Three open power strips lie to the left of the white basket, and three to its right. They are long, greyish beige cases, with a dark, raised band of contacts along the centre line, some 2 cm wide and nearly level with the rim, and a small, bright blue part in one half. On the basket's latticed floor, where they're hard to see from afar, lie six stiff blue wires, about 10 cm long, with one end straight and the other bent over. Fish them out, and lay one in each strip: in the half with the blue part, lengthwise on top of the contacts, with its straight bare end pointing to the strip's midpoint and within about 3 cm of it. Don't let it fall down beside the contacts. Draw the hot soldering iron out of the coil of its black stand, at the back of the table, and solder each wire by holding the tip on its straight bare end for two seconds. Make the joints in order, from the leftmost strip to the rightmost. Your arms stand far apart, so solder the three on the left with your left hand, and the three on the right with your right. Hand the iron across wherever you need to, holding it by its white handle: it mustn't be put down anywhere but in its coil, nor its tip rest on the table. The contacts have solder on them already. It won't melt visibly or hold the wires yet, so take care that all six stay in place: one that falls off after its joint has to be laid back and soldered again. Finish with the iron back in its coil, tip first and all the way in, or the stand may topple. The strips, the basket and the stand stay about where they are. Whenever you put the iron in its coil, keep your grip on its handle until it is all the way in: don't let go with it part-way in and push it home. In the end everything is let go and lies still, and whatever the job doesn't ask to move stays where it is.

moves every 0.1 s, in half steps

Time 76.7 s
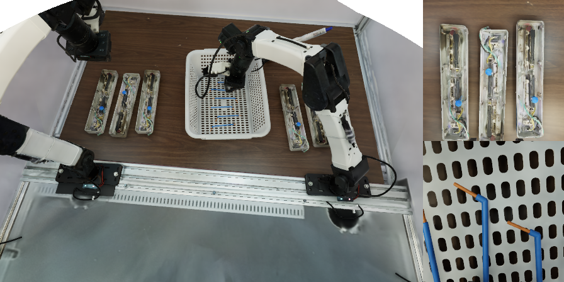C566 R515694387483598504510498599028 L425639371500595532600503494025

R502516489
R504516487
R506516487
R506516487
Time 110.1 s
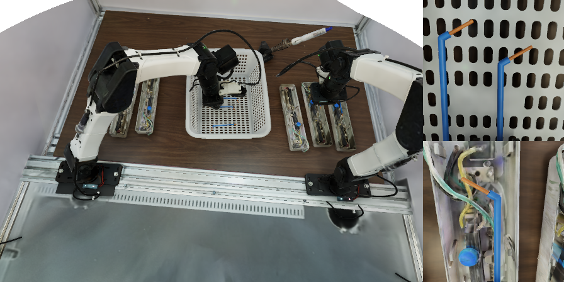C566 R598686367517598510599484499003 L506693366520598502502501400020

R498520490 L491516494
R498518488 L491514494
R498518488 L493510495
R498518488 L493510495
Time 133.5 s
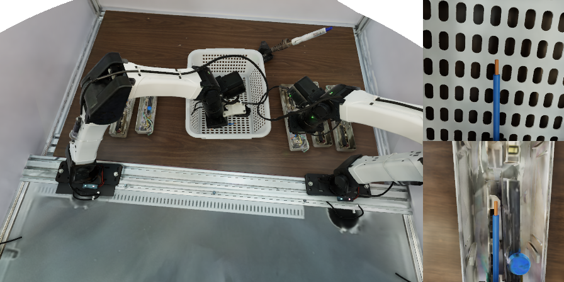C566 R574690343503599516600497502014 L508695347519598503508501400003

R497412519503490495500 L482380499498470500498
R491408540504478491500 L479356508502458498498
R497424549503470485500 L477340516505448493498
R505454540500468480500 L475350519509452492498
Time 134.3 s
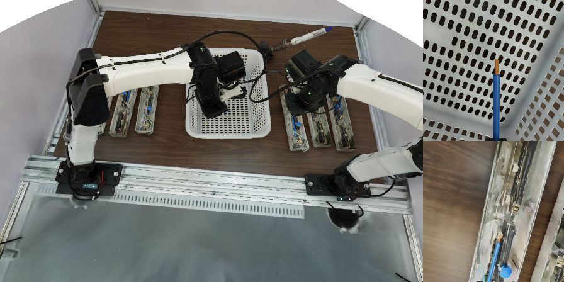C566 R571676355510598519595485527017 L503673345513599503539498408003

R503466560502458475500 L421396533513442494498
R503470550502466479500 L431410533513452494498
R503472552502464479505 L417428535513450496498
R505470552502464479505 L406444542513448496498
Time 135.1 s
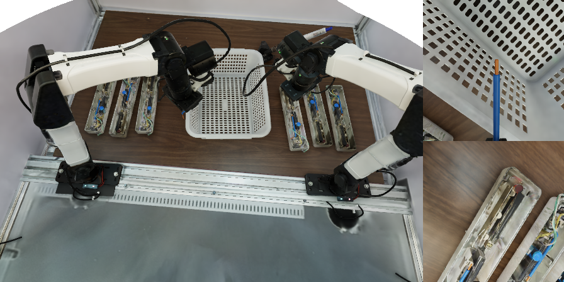C566 R569671368519595525578469555022 L481666347508599507570500428003

R503468558502464477500 L413456546517448491498
R505468558502462475500 L411462547519446492498
R504470556500464478500 L420468543519450492498
R505470558502462477506 L416474544519448494498
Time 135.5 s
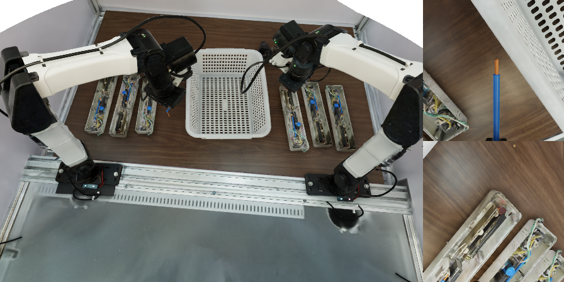C566 R568668375523593529566463566022 L470666349505599509581501442003

R507468560502460475506 L416482544519446492498
R506470554502466479500 L424484542519452494498
R505468558502464477500 L422492543519450494498
R505470558502464477500 L427498544521448494498
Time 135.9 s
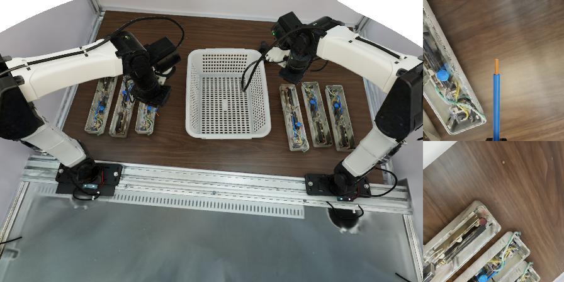C566 R567666381526591533551458575027 L460668351503599510591502458003

R504470556502466479500 L432502541519452494498
R505468562502462475505 L429506544520450496498
R504466568501458473505 L429510545522450496498
R503470558502466479500 L445502543522458496498
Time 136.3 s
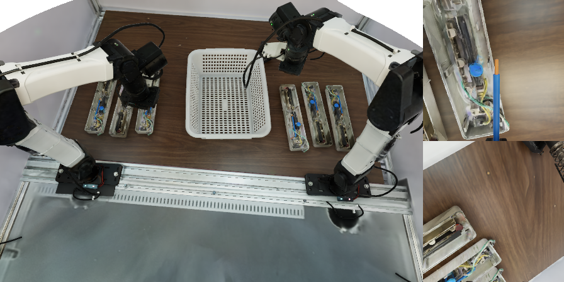C566 R566663389529588539530453583031 L448676352499600510598503479003

R505470560502464477500 L454494539522464496498
R503468562502460475500 L467484541523470494498
R500460577503454473500 L472480538522476496498
R500462579505454473500 L476476535520480496498
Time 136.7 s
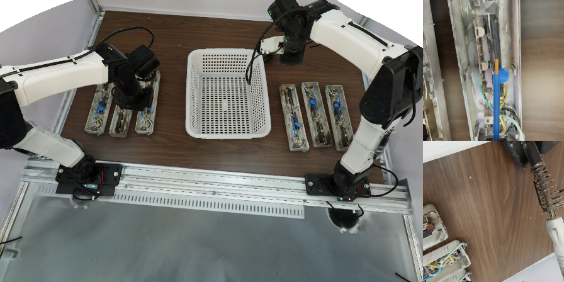C566 R565660396530585544510452587031 L445678353499599511599503488003

R504468564504462477500 L486470533520486498498
R504470556505466481506 L487470531520488498498
R501470553505472483506 L485470529518488499498
R501472551506476487500 L485470529518488499498
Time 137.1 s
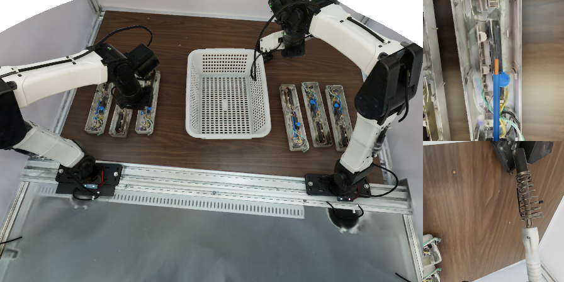C566 R565658402530582548491452587036 L444678354499599513599502490003

R500474547506480489500 L486472525516488499498
R501478540506484491500 L491480518512492500498
R503476538506484491500 L498488513506496501498
R501476540507486493500 L501494508
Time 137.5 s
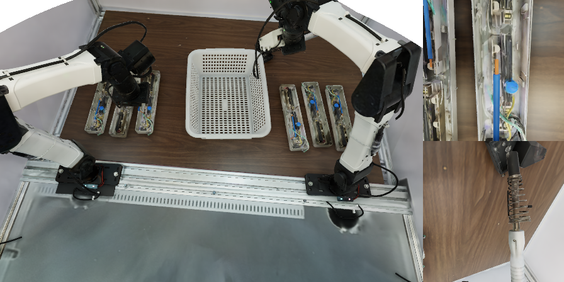C566 R565657405529581550481453586037 L442675357498598519600503495003

R501476540507486493500 L503496506
R503478538507488495500 L505498503
R504480532508492497500
R503482526508496499500
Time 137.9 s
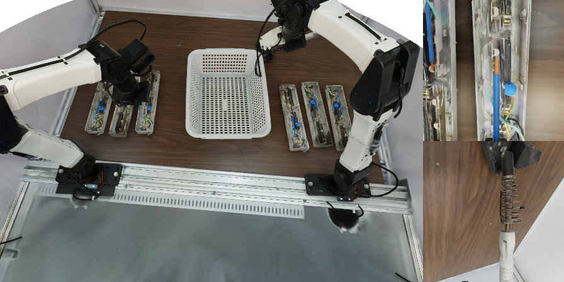C566 R565656407529580552475454585037 L443674357498598520600503495003

R502482524508498499500
R502482524508500501500
R502482522508500501500 L502504498
R504484520506500501500
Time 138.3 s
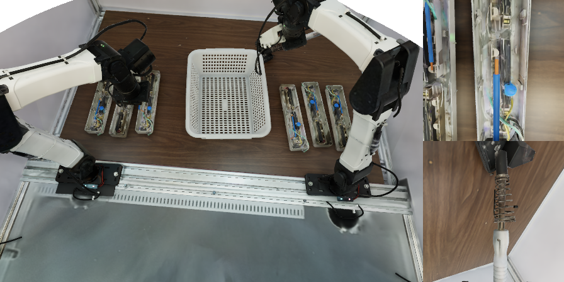C566 R565655408529580553475453584037 L443675357498598520600503495003

R504490511
R501496506
hold
hold
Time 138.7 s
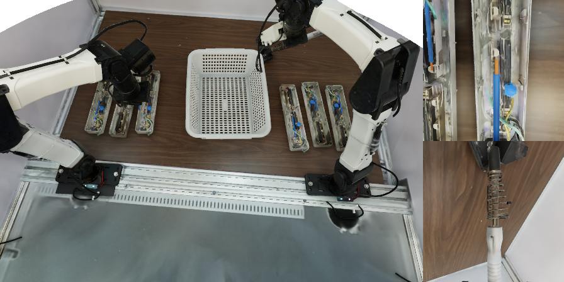C566 R565654410529579555475451584037 L443675357498598519600503495003

hold
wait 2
R510512508 L502518500
R522524520 L502536500
R537544534 L500560498500498500498
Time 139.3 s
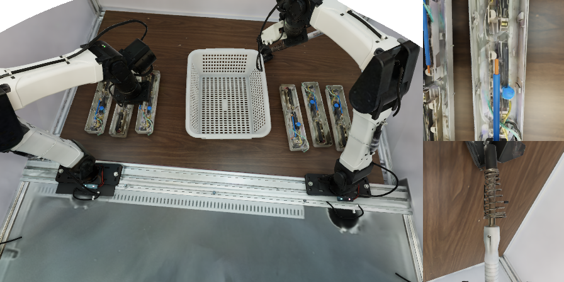C566 R566654412529578556475450583037 L443676358499598520600503495003

R549564544498502500500 L497584494
R541572535 L497578494
R533574535494498501500 L500556500
R522566531494496503500 L505534503503496495498
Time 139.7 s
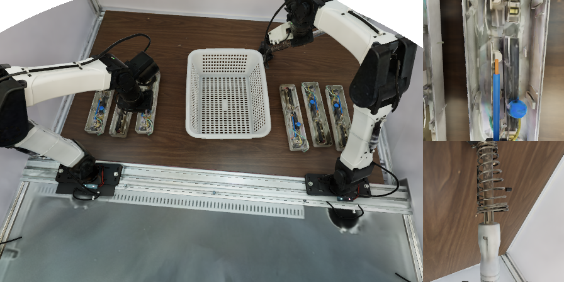C566 R575661418533577555477450584037 L443686357497598518600504495003

R519560527497494505500 L502524502
R509552519495494505500 L497522496
R511550514495496505500 L495522493
R506544511495496505500 L492520491
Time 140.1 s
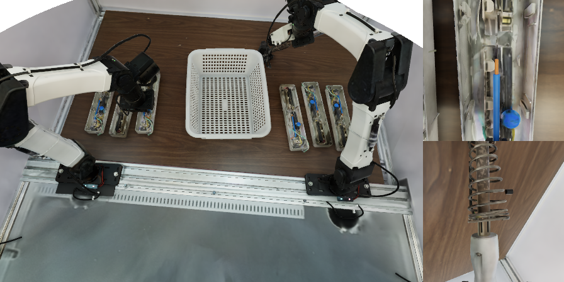C566 R578666423533577555477450583037 L444687358499598521600502496003

R504542509495494505500 L492520489
R503538506495494505500 L492520489
R504538501493496505500 L492520489
R504540499493496505500 L490518490
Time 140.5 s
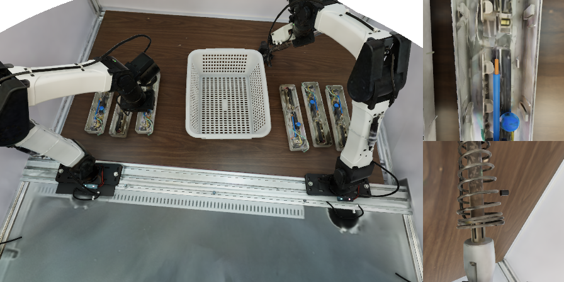C566 R580667425532576556476449583037 L444687359499598521600502496003

R504544499493496505500 L490518488
R502542500493496505500 L490516488
R502542498493496505500 L490516488
R499538496492496503500 L492512489
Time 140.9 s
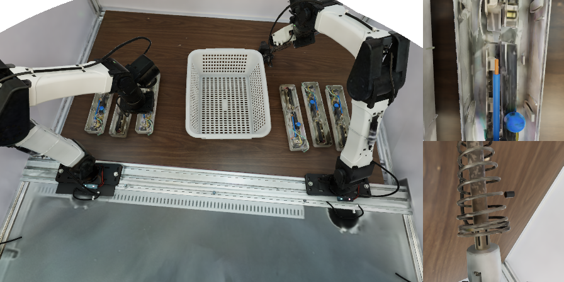C566 R581670426532576556476449583037 L443689358498598520600502496003

R497534494493496505500 L495506495
R495530493493496505500
R495530493493496505500
R497528492493496505500
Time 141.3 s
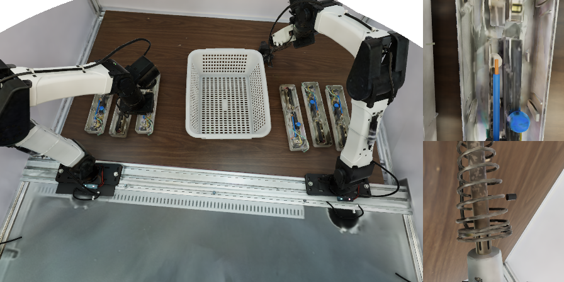C566 R581670427532577556476449583037 L443689357498598519600502497003

R494526491493496505500
R496524491494498503500
R497518492
R497510496
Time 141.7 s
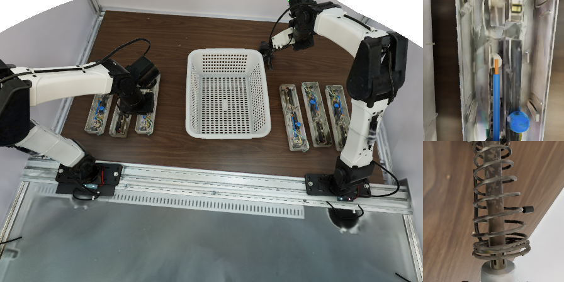C566 R581673426530578554476451584037 L443689357498598519600502497003

hold
hold
hold
hold
R500498498500500500463 L500500500500502500514
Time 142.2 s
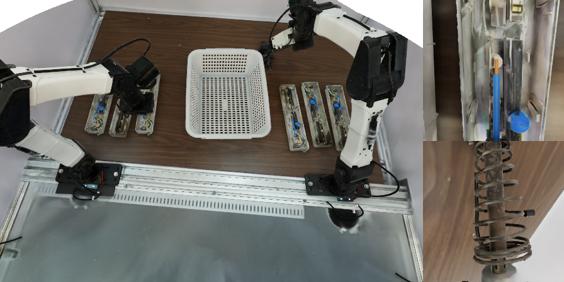C566 R581674426530579554476451584030 L443689357498598519600502497003

R502498498500500500463 L500500500500502500512
R502498498500500500478 L500500500500502500511
R502498498500500500478
R502498498500500500478
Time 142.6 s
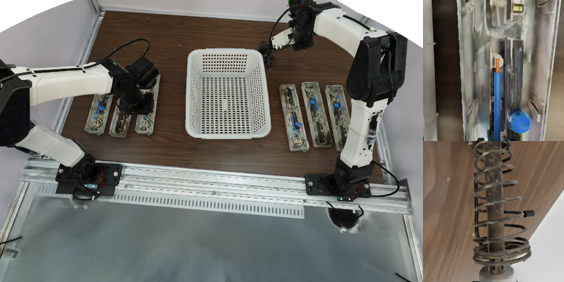C566 R581674426530579554476451584023 L443690357498598519600502497014

hold
R500494498499502496490 L500486500
R497490496499504494490 L500472500
R497484496498506488490 L504442499504502499500
R497476496497508482490 L508414501508502499500
R499476496497508482490 L511416502508502499500
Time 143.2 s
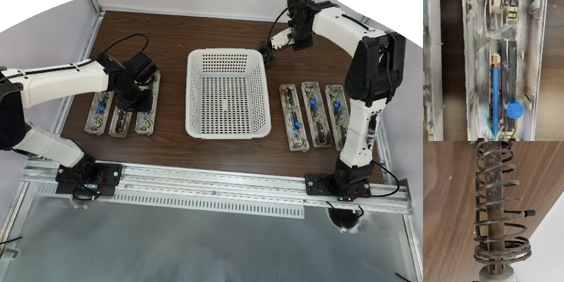C566 R580673426532578553475453585023 L443683358500598521600500497014

R501472496499508486490 L515412495512502500514
R507472495500508488490 L514416487514502501514
R509468496500506490490 L519408484521502502509
R508470497500506490490 L513420492518500501500
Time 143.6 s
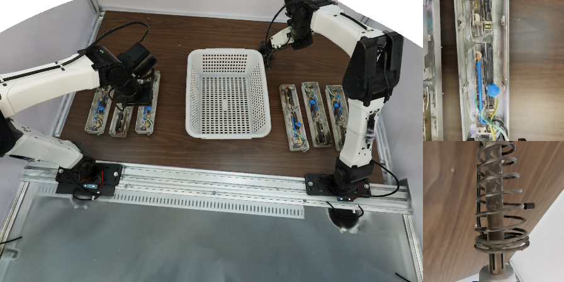C566 R581672425536578552475455586023 L447671357504596528600498494028

R508470499501504492490 L515418495522498500510
R508470501501504494490 L517420495523498502510
R510468500503504493490 L527408491529500501507
R510470500503504493490 L522422496524498500500
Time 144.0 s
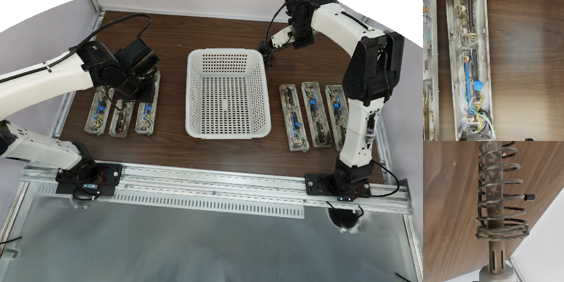C566 R581671425537578551475456586023 L452661355507593537599496491038

R512466500503504493490 L526426495528496499506
R516462499501504494490 L535430492530494499506
R520456498501504494490 L553424488536498497500
R518458501503504495490 L543436492530496497500
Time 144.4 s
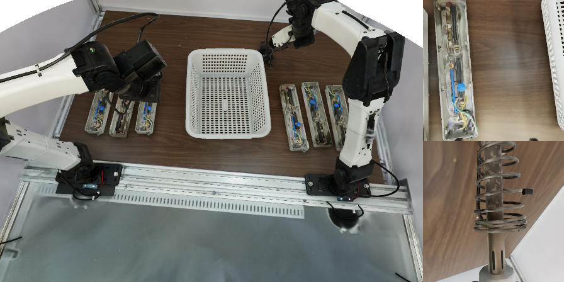C566 R582670424538578550475456586023 L459651352511587548599494487043

R520456498 L544450498530494497500
R524452498501504496490 L552460497532492498500
R528444497 L572456491538494497500
R524444498 L562458493531496494500
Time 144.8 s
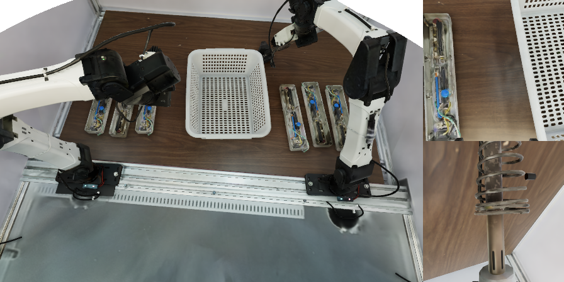C566 R584669424539578549476457587023 L466648350512582556599495485043

R524444498 L563454499535494492500
R526440497 L567450502538492487500
R530432497504502497490 L587442496544494486500
R530432497 L574452495536496487500
